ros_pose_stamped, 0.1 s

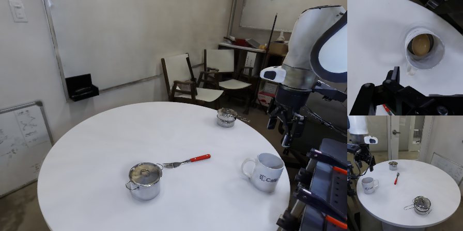R 308 -64 184, 0 0 -100, -65 76 0, 88. Camera 245 531 513, 54 -70 -47, -78 -63 5
pose: {position: {x: 0.3077, y: -0.0637, z: 0.1838}, orientation: {x: 0.348, y: -0.938, z: -0.001, w: 0.002}}
gripper: {position: 0.0878}

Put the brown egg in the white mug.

finished: true
